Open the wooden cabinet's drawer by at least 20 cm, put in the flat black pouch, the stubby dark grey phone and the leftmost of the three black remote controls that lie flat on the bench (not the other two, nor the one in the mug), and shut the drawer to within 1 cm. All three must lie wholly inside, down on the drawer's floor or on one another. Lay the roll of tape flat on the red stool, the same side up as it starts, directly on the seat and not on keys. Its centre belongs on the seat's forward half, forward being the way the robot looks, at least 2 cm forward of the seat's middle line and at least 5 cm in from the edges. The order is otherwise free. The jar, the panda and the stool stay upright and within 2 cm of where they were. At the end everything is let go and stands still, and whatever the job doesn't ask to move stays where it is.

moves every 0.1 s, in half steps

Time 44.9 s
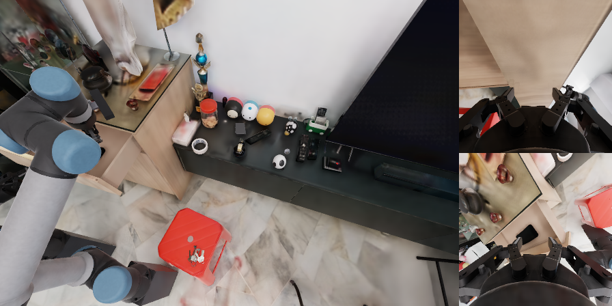C558 R380634354464590525553542426060 L288693342580493560497400492085

R596430498500510519500
R561456501502504514500
R526480502502502506500
hold
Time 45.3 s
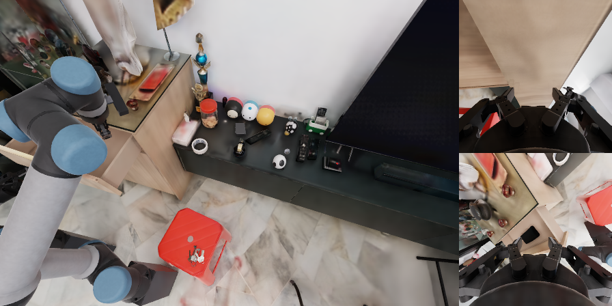C558 R389627354459587527548546425060 L288693342580493560497400492085

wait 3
R509508508
R533532531495504497500
R571570561489508493500
R604610592484512489500
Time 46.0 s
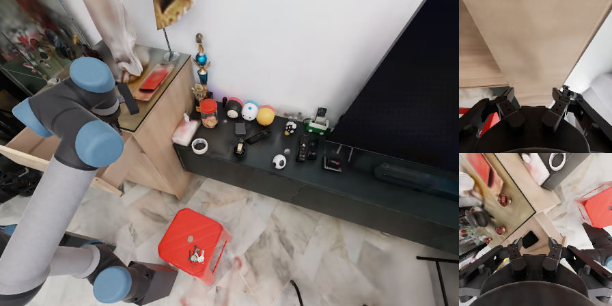C558 R397635361462589525546542422060 L288693342580493560497400492085

R629646611480516485500
R645678621477520482500
R654706622476522478500
R651726615476524478500
